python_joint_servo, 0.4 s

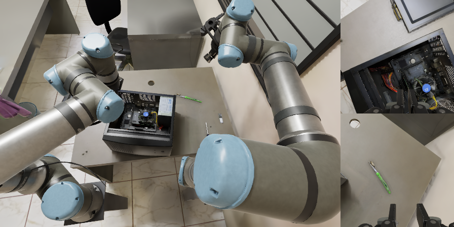R joints 73 -100 106 -118 -88 -52, 530 -324 442, 38 -7 -92, 52 -81 28, 30. L joints 43 -105 114 -101 -82 -102, 390 142 366, 15 8 -99, 81 -58 8, 9. Camera -59 -13 980, 48 -12 -87, -13 -99 6
right.servo_j([1.268, -1.743, 1.857, -2.056, -1.529, -0.910])
right.gripper.move(0.030)
left.servo_j([0.748, -1.828, 1.996, -1.771, -1.433, -1.785])
left.gripper.move(0.009)

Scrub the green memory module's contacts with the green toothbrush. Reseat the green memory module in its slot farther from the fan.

right.servo_j([1.307, -1.475, 1.843, -2.143, -1.557, -1.128])
left.servo_j([0.710, -1.618, 1.986, -1.940, -1.571, -2.171])
